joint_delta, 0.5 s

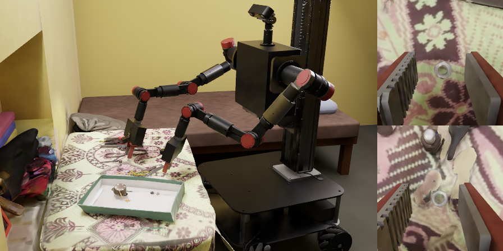R joints 161 -103 -87 -21 -9 74 4, 624 -160 35, 32 4 -95, 13 -99 0, 29. L joints -120 -108 138 -74 -8 87 -13, 498 48 34, 26 -22 -94, -64 -77 0, 30. Camera 992 1675 855, -32 -88 -34, -94 34 0

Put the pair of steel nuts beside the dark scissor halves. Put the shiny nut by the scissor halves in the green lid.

R499506499534500463496497 L512504507517507475501497
